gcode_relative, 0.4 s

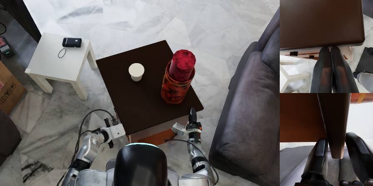R 340 -210 738, 99 2 -11, 11 1 99, 24. L 251 105 741, 55 -51 -66, -83 -41 -37, 0. Camera -31 7 1780, 40 2 -92, 5 -100 0

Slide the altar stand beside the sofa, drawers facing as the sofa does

T1 G91 G1 X-6.3 Y-22.3 Z1.0 A-0.1 B0.2 C-0.3 S0.0
T2 G91 G1 X-4.0 Y-19.8 Z0.4 A1.7 B-1.6 C-4.5 S0.0
